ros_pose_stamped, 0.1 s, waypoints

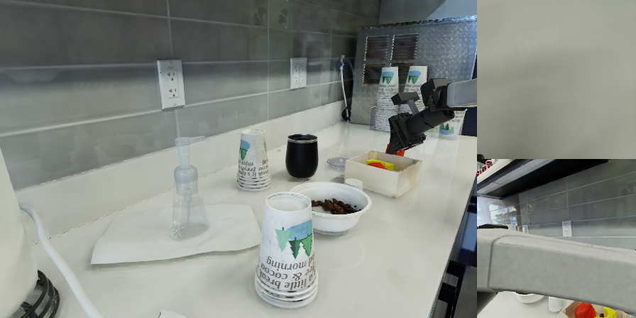R 500 -394 28, 80 -10 -59, -14 -99 -3, 29. Camera 72 540 315, 76 -57 -31, -61 -79 -3
pose: {position: {x: 0.4999, y: -0.3941, z: 0.0278}, orientation: {x: 0.890, y: -0.069, z: 0.451, w: 0.020}}
gripper: {position: 0.0295}

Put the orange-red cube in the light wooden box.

pose: {position: {x: 0.4972, y: -0.3851, z: 0.0851}, orientation: {x: 0.889, y: -0.066, z: 0.453, w: 0.025}}
gripper: {position: 0.0165}
